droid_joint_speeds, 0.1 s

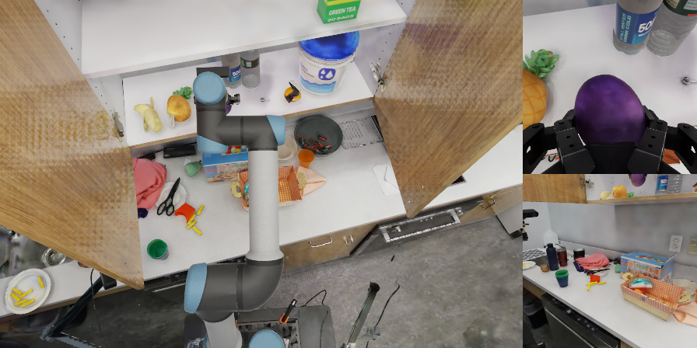R joints -193 -70 42 -95 -88 -2, 718 -27 609, 54 -10 -83, -19 -98 0, 62. Camera 6 17 1431, 46 -12 -88, -25 -97 0

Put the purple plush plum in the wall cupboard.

[0.00, -0.04, 0.25, -0.21, 0.00, 0.00, 0.74]
